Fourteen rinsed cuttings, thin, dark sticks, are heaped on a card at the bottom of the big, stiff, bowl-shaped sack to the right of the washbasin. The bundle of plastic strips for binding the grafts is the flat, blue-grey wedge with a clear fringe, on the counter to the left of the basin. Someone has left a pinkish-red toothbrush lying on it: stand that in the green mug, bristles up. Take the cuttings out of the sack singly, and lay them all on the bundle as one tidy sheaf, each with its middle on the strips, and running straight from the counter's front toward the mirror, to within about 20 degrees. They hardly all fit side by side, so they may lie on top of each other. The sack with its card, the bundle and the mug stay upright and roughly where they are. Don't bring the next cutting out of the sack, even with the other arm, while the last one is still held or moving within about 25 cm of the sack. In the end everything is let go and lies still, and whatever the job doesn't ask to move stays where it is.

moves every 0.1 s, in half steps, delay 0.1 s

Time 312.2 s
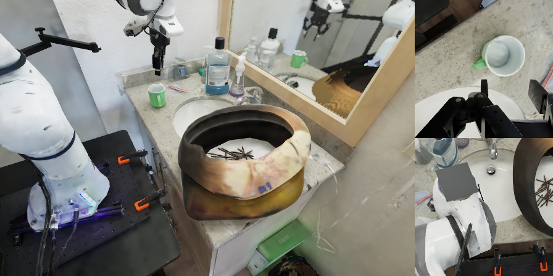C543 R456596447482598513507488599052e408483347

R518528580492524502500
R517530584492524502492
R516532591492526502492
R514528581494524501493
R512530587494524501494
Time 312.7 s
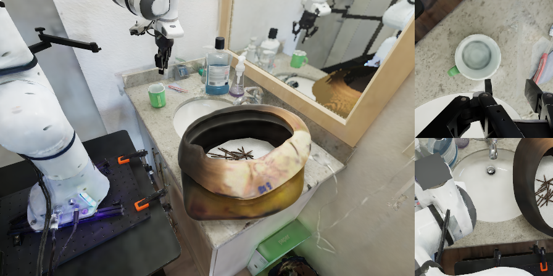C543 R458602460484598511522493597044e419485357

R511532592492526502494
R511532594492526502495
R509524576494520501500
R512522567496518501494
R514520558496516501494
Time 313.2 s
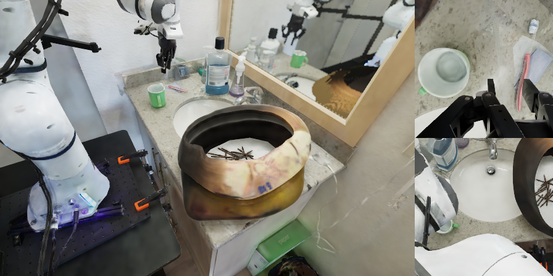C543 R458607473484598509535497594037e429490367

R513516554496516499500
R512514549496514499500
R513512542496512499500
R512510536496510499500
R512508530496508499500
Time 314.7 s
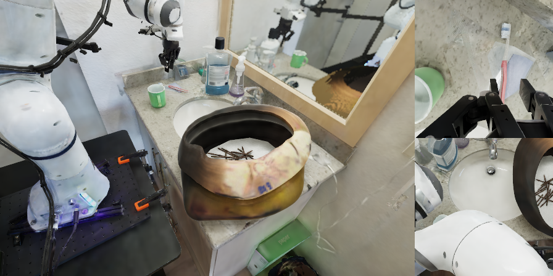C543 R460612486484598509547499588032e436497377

R504498501
hold
hold
hold
hold
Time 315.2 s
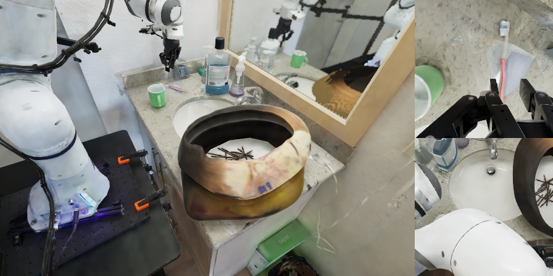C543 R460612486485598508548500588032e437498378

hold
R499530504
R498560511
R497586517
R497594523
R497588525
R497570525
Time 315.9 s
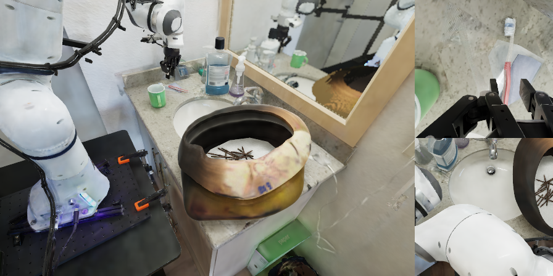C543 R459623487484599506547502588032e439501382

R499552523
R502532518
R501524516
R500520512
R500520512
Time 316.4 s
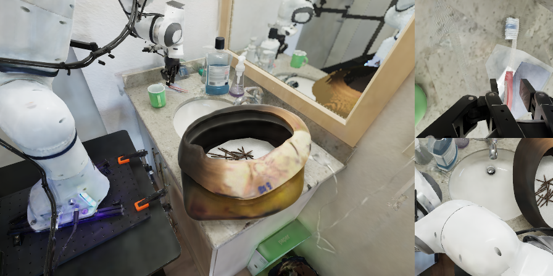C543 R458633489484599506547502588032e442506387

R500520510
R502516510
R502514510
R502512510
R502512510
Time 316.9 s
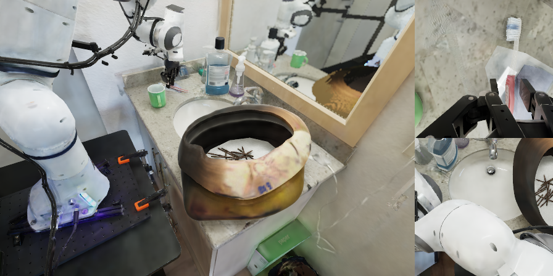C543 R458636489484599506547502588032e442508388

R500512508
R502508508
R502506508
R502502508
R504500507
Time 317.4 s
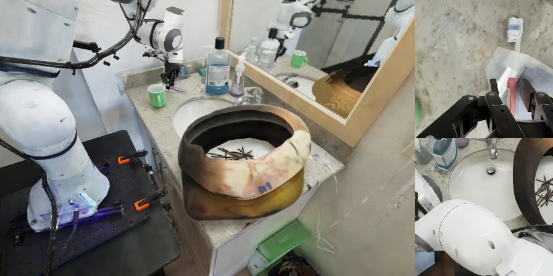C543 R458638489484599506547502588032e442509389

R504500507
R504500507
R501500506
hold
hold
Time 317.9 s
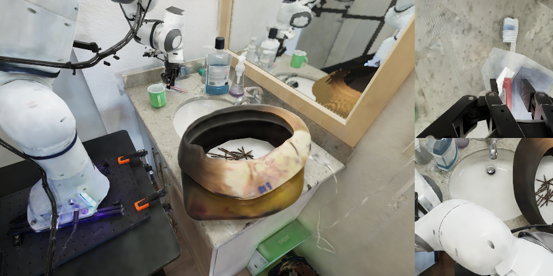C543 R458638490484598508547501588032e443509389

hold
R499500496
R499500496
R499500496
R499500496
R499500496
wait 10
R500498498500500500469
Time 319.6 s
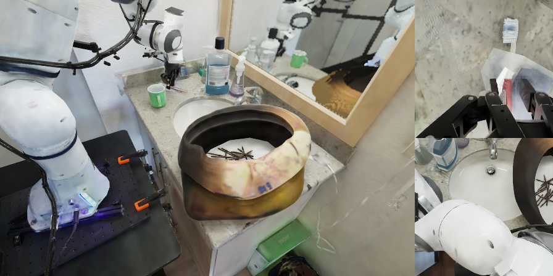C543 R458638490485598508548500588032e443509389

R500498498500500500469
R500498498500500500472
R500498498500500500482
R500498498500500500491
R500498498500500500492
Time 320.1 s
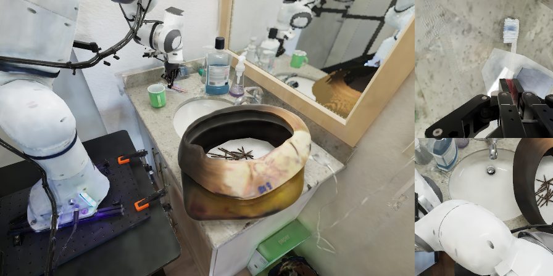C543 R458638490485599508547500588009e442508388

R500498500500500500492
R500500500
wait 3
R500478500
R500456500
R500424500
R497402496
R493420493
R489448494497500507492
R485478495498500509492
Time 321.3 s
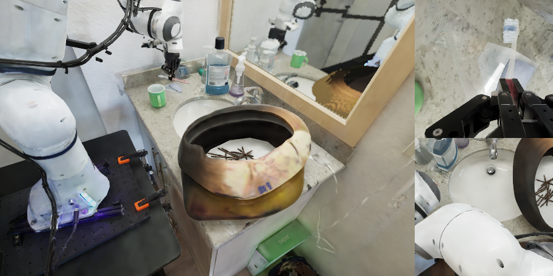C543 R460626491488599509547498588009e439504385

R483498497498500509492
R481504498498500509492
R484502499500500508492
R486500503500500508492
R493500504
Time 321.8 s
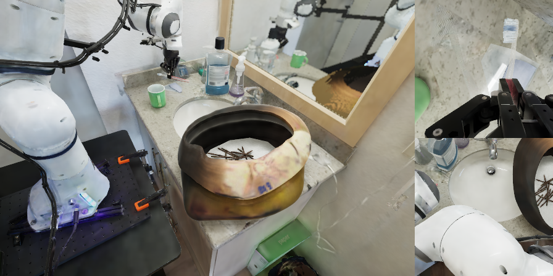C543 R459624490487599508548499588009e438502384

R496500503
R501500504
R501502506
R501502506
R501502506
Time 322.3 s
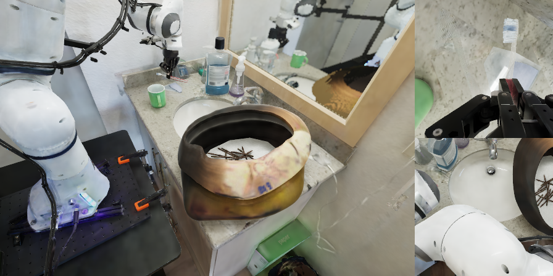C543 R458624489485598508548500588009e439502383

R501502506
R501502506
R501502506
R501500504
hold
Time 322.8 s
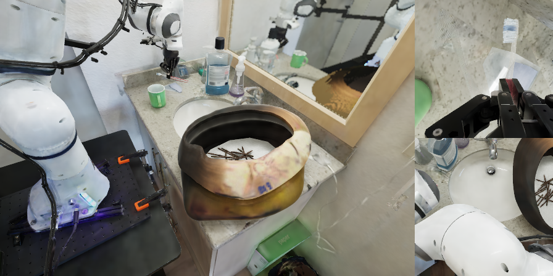C543 R458624490484598508547500588009e439503384

hold
hold
hold
R483476485504498511492
R464452473511498524492
R452426455517496535492
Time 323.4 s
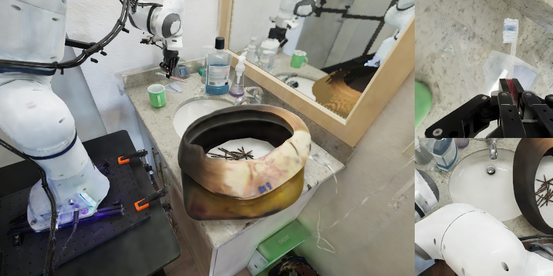C543 R456623491480598509547501588009e439502383

R450408435519496541492
R450400416519494541492
R449400408521494541492
R450410406520494539492
R452420406518496539492
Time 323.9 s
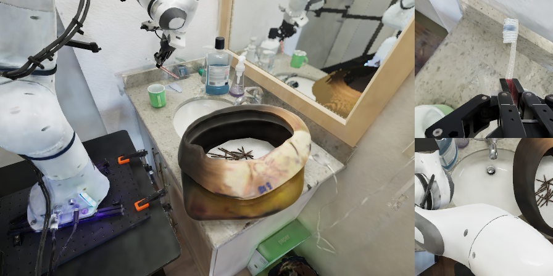C543 R446606484450584521543503590009e439496372

R459432408518496539492
R463440410518496539492
R470448412519498541492
R472456414517498542492
R477464417517498542492
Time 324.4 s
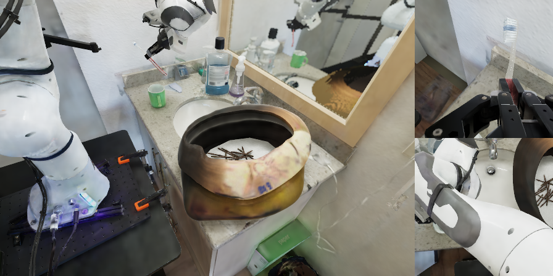C543 R438591472425560529537502593009e436491363

R479470418517498542492
R491486426515498542492
R501502434514498540492
R508524449510500537492
R510542461509500533492
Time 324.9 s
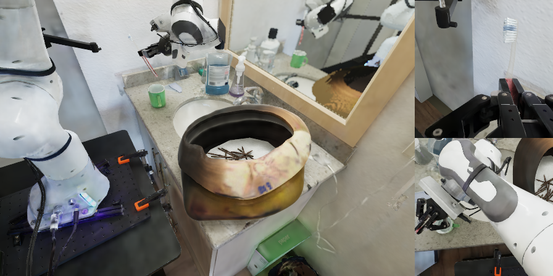C543 R436583461411532532533498594009e441492359

R507560474502500522492
R505572483498502513492
R506580489495500507492
R508584490494500501492
R511580492491500498492
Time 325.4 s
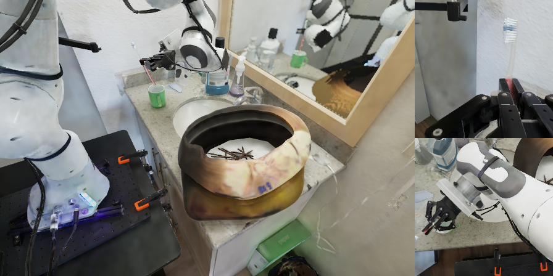C543 R437591458407517533533497594009e452498361

R510580490491500494492
R510574488490498492492
R509570484490496490492
R507558484488496490492
R505554485488496490492
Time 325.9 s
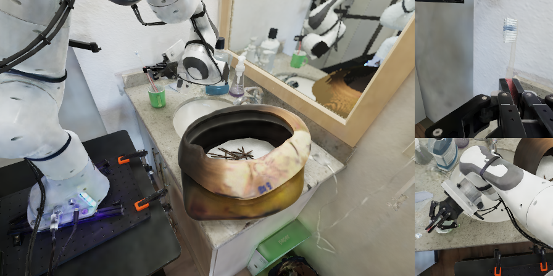C543 R438600458408515535535497594009e457503363

R505552483488496490492
R505552483490494490492
R505552483490494492492
R507554482490496492492
R505552483488496492492
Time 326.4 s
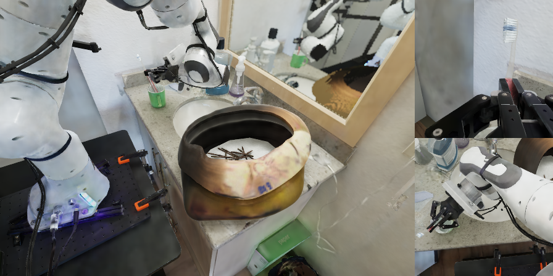C543 R439603458408515535535497594009e459505364

R505548483488496492492
R503542483488496490492
R501538484490496490492
R500534482490496490492
R500534482490494490492
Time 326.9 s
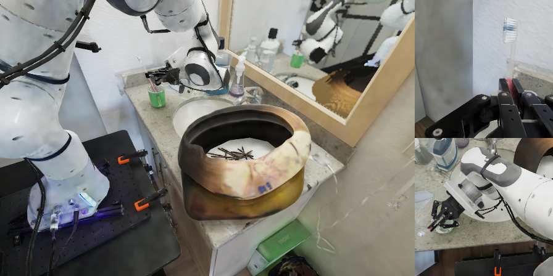C543 R440605458408515535535497594009e461506364

R500534482488496490492
R499526486490496492492
R498516490491498496492
R499508494493500497492
R499502496
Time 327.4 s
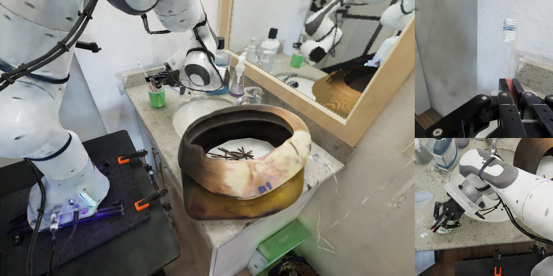C543 R440609456408520533533498594009e461506365

R499498496
R499498496
R499496496
R497496496
R497496496
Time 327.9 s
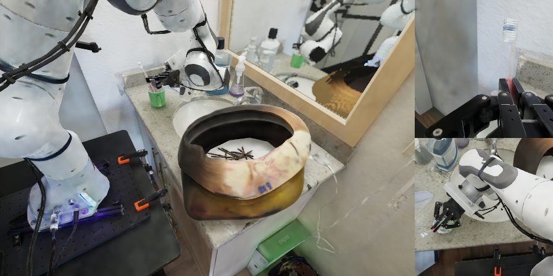C543 R440610456408521533533500594009e460506365

R497496496
R497496496
R500498498
R500498498
hold
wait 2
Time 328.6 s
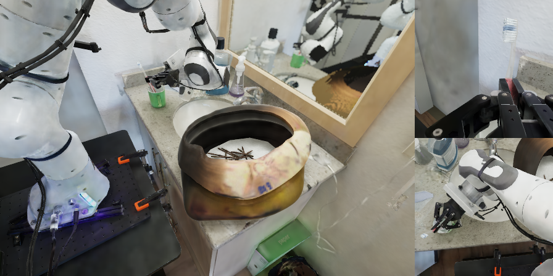C543 R440609456408521532533500594009e460505365

hold
R502500502500500502521
R500500502500500502521
R500500502500500502521
R500500502500500502511
hold
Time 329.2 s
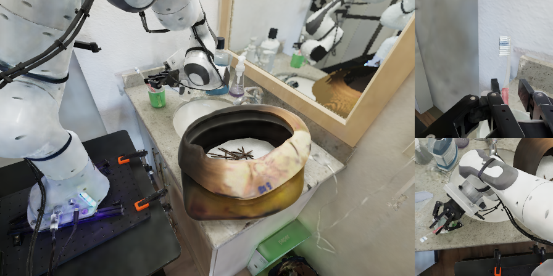C543 R440609456408521532533500594030e460505365

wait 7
R527488492
R554476483
R560474482
R569474466500496492500
R570476453499492484500
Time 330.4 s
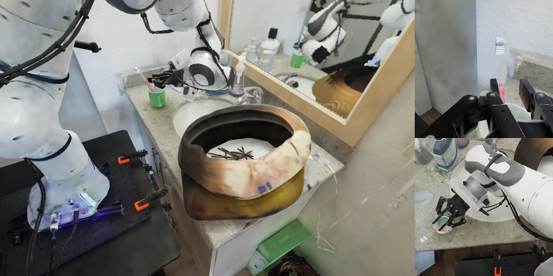C543 R446607454408520534535500594030e461505363

R558478454496492482500
R556476444495490476500
R554474434496488470500
R556474425495486464500
R559472421494486462500
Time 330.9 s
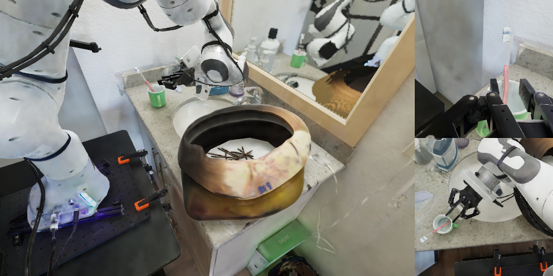C543 R457605445410530531532498595030e459503360

R561472418496486460500
R560472416498486460500
R559474417498484462500
R556476415498484462500
R554478415498484462500
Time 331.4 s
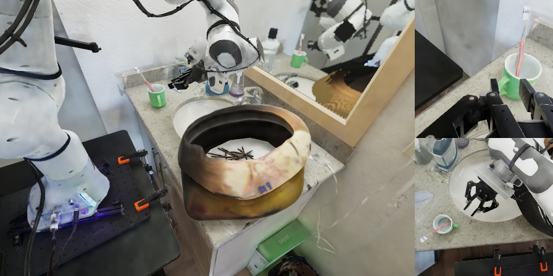C543 R470602432417551524525496597030e451496355

R556478413500484461500
R556480413500484461500
R549482421501486463500
R550486423500486461500
R551488422500486459500
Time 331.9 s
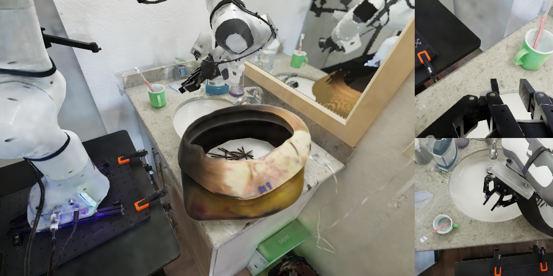C543 R482598418427567517518494598030e444491352

R541492432499486465500
R545490430499486464500
R548492427498484462500
R544494434499486465500
R545492432499484465500
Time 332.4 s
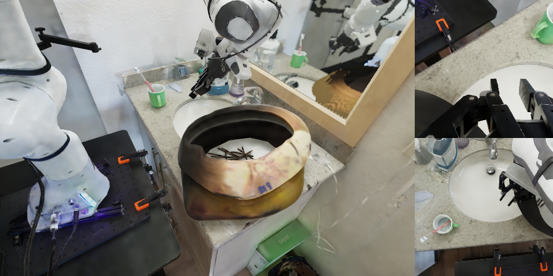C543 R492596406441580512511494599030e437488349

R550492426500484461500
R544494434499484465500
R545494430499484464495
R548494427498482462495
R542496434499484465500
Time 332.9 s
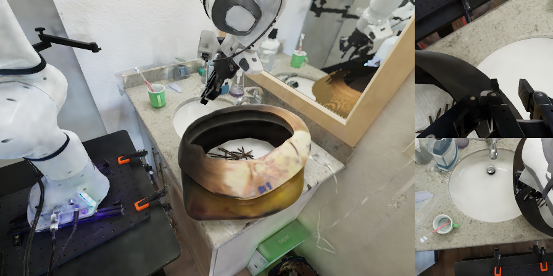C543 R502595395456590508505494600027e430486346

R545494430499484464500
R550496426496482460500
R542496434497482464500
R543502432497482464493
R547508429496482462493
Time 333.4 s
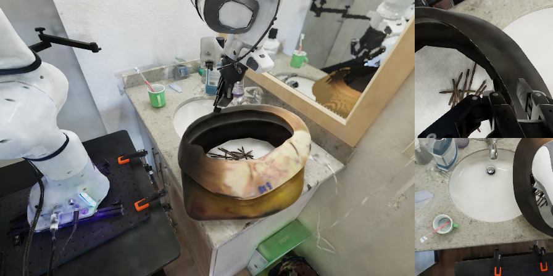C543 R513595383475597504499495600024e424484344

R540508437496482468500
R538520437496484472500
R535528444497484474500
R534532448497484476500
R523522463496486482500
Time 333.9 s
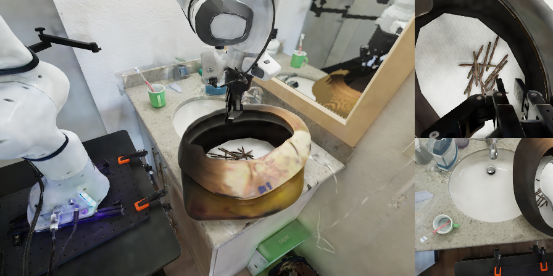C543 R521599372491600502494498600018e421483342

R517522472497488486500
R516522478498488490500
R516526480498488492500
R516526480498488492500
R517526484499488494500
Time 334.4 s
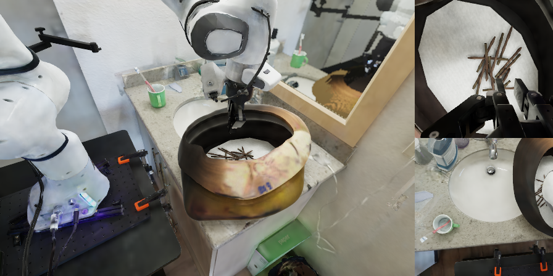C543 R524604368496600501492499600018e422483342

R515522485497490495500
R516520487497490495500
R514520487497490495500
R514518489499490494500
R512514489499490494500
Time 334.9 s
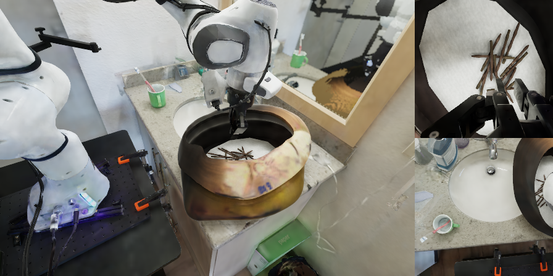C543 R525607366497600501492499600018e425484342

R511508492499490494500
R509504494497490495500
R507502494497490495500
R507502494497490495500
R505502497499490496500
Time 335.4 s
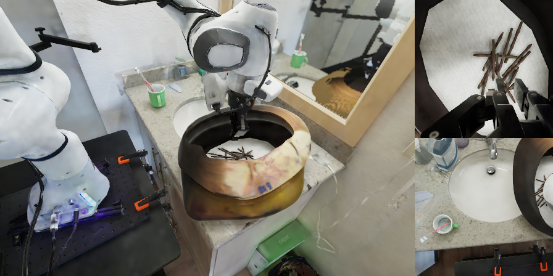C543 R526609365498600501492499600018e426484342

R504502497499492496500
R502500498500494498500
hold
hold
hold
